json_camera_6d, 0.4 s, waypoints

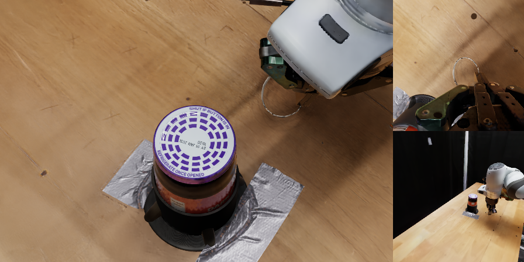R 107 -39 607, -13 32 94, 99 9 10, 1. Camera 572, 0 -45 -89
{"arm": {"position": [0.107, -0.039, 0.607], "rotation": [0.054, -0.944, 0.326, 0.991, 0.092, 0.101], "gripper": 0.001}}

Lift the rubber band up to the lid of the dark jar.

{"arm": {"position": [0.118, -0.050, 0.545], "rotation": [-0.155, -0.988, -0.016, 0.890, -0.146, 0.432], "gripper": 0.000}}
